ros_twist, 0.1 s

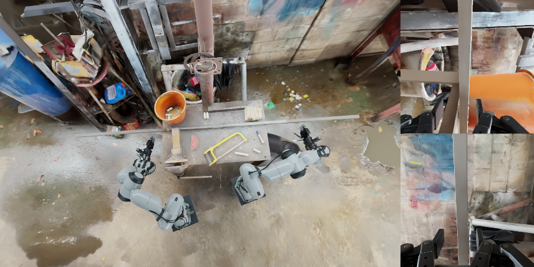R 290 -1004 13, 100 -9 0, 0 0 -100, 50. L 680 339 11, 80 -60 -5, 5 -1 100, 50. Camera 4 -6 1889, 29 -5 -96, -34 -94 -6

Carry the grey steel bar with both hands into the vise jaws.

right_twist: {linear: {x: 0.000, y: 0.000, z: 0.000}, angular: {x: 0.00, y: 0.00, z: 0.00}}
right_gripper: {position: 0.050}
left_twist: {linear: {x: 0.031, y: -0.011, z: 0.002}, angular: {x: 0.03, y: -0.07, z: 0.04}}
left_gripper: {position: 0.050}
